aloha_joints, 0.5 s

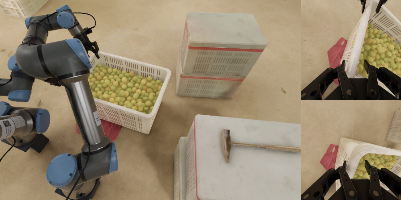R joints -50 -135 -56 -102 75 26, 568 205 281, -1 -46 -89, 50 -77 40, 56. L joints -74 -51 -158 -37 70 -13, 344 154 284, 51 -11 -86, 51 -76 40, 56. Camera 42 -585 1073, 48 32 -82, 56 -83 0
[-1.287, -0.890, -2.753, -0.646, 1.222, -0.235, 0.64, -0.870, -2.358, -0.975, -1.778, 1.301, 0.454, 0.64]

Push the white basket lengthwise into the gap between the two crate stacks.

[-1.309, -0.917, -2.750, -0.616, 1.231, -0.255, 0.64, -0.870, -2.363, -0.971, -1.785, 1.296, 0.450, 0.64]
